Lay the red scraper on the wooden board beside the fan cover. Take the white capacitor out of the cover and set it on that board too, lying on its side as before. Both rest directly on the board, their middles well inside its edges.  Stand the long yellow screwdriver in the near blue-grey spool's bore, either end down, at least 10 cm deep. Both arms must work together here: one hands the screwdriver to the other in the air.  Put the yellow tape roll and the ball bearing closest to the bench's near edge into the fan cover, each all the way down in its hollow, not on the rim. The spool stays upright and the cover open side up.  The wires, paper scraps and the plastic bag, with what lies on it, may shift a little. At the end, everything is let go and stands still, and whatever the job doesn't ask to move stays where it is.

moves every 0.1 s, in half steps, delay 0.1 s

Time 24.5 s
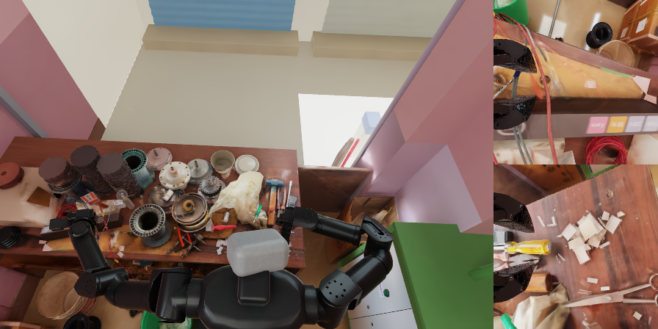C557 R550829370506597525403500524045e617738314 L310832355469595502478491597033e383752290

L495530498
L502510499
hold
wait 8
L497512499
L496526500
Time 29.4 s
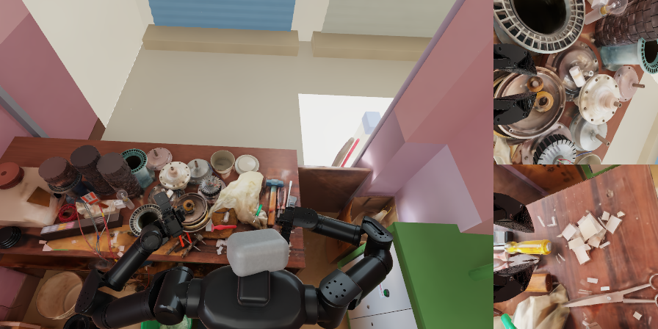C557 R550829370506597525403500524045e617738314 L422802378485582555592491539025e382752275

L529598521456540504490
R501524502500498500500 L526590522462536502490
R500546504500496500500 L530584523469530497490
R503558503 L518562519482514498490
R505556507 L506548515496504500490
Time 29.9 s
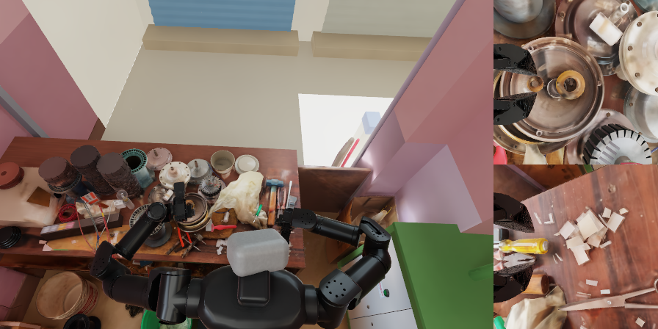C557 R550835371505597525402499522045e616740315 L428823381496595531599500514025e385752296

R505538507499500498460 L503530507
R503522501499500498460 L501520502
R500508500500500500464 L500506500500500500514
R500504500500500500472 L500500500500500500509
R501504497500500500472 L500498500500500500508
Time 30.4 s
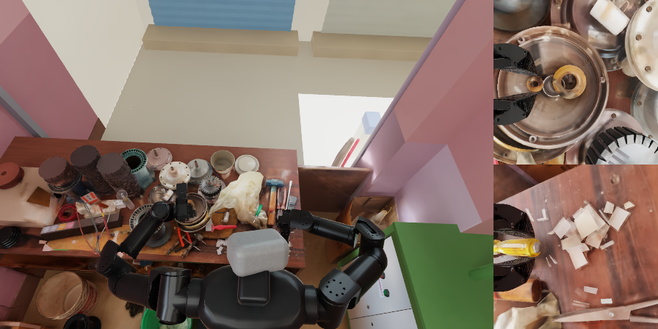C557 R551841373506597525402500522028e614742316 L428829382496595530599500513028e387755298

R501504497500500500472
R501506497
R501506497
R501504497
R501504497
R501504497
R501504497
R501504497
R501504497
R501504497
R501504497
R501504497
R500484496 L499476498
R500464494 L500454496
R493422503511490500490 L504414499504502499500
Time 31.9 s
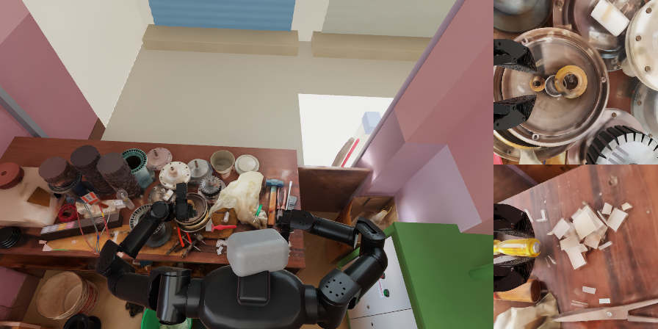C557 R551840371506597525402500522028e615741315 L428826381496595530599500513033e386753298

R484392515522482502490 L508388499
R472382522538470505490 L523368508515508494500
R463384527550460507490 L540364515524516491500e467430491
R457388523553456505490 L548362514528518489500e468426489
R458388525553456505490 L546362514528520489500
